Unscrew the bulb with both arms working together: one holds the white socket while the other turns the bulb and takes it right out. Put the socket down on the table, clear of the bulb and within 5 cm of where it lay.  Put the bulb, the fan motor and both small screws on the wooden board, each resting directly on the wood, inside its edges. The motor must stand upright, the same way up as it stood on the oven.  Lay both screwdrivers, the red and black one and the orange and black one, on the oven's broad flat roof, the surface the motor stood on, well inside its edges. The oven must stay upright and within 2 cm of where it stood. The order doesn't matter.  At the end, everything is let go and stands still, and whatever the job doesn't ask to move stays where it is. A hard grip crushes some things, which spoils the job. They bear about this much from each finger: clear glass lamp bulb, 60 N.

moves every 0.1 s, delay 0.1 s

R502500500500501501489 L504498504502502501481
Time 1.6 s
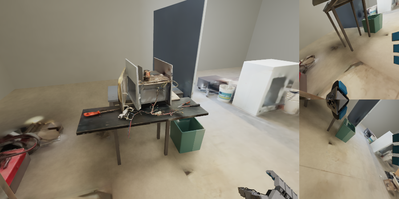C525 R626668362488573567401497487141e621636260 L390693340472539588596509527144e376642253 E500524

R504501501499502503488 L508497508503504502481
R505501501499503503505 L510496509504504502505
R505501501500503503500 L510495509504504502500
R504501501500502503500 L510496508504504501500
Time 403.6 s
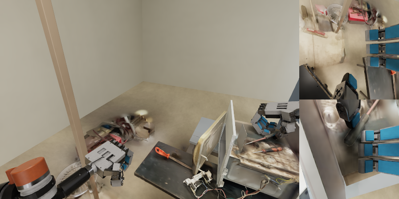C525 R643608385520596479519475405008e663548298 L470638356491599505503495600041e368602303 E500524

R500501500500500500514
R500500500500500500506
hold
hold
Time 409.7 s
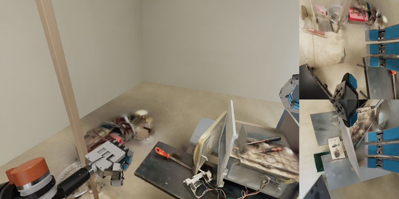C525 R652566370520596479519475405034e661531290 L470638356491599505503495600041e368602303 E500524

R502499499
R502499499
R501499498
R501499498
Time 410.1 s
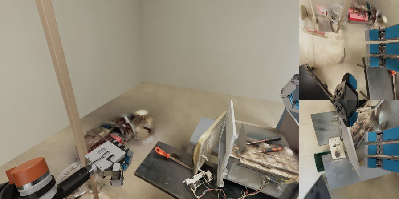C525 R653565369520596479519475405034e661531290 L470638356491599505503495600041e368602303 E500524

R502499498
R502499499
R502499499
R501499499
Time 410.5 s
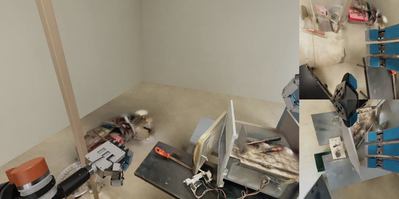C525 R654565369520596479519475405034e662531290 L470638356491599505503495600041e368602303 E500524

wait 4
B500501494
B500501488
B500501483
B500501481
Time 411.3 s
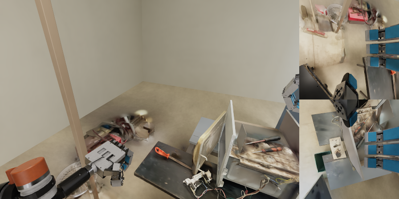C525 R654565368520596479519475405034e662531289 L471638356491599505504495600041e369602303 E500524

B500501478
B500501477
B500501477
B500501476
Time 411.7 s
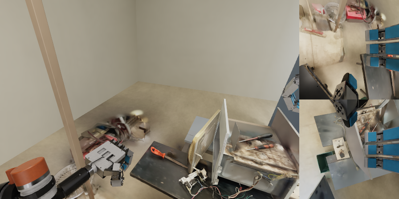C525 R654565368520596479519475405034e662531289 L471638356491599505504495600041e369602304 E500524

B500501476
B500501476
B500501476
B499501476
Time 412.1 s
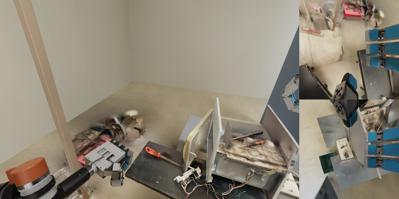C525 R654565368520596479519475405034e662531289 L471638356491599505504495600041e369602304 E500524

B499501477
B499501477
B499501477
B499501476
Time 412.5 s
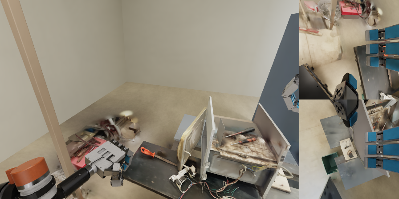C525 R651571367520596479518475405034e658537288 L467644356491599505504495600041e365607305 E500524

B499501476
B499501476
B499501476
B499501476
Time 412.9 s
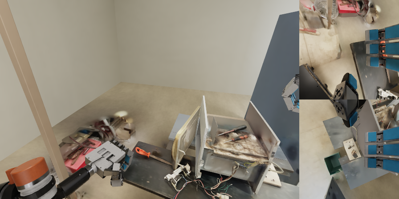C525 R651571367520596479518475405034e658537288 L467644356491599505504495600041e365607305 E500524

B499501476
B499501476
B499501477
B499501477
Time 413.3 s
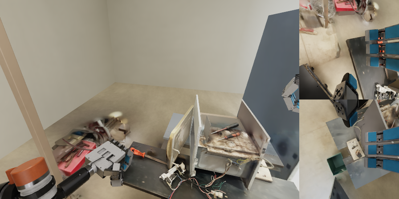C526 R655572369520596479519475405034e663539290 L472646357491599505504495600041e369609305 E500524

B499501476
B499501476
B499501476
B499501476
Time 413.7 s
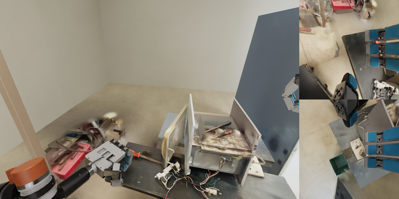C526 R655572369520596479519475405034e663539290 L472646357491599505504495600041e370609305 E500524

B499501476
B499501476
B499501476
B499501476
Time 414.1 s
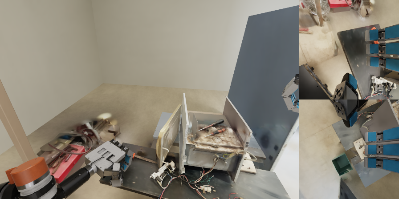C526 R650569370520596479519475405034e658535292 L466642358491599505504495600041e365605306 E500524

B499501477
B499501477
B499501477
B499501476
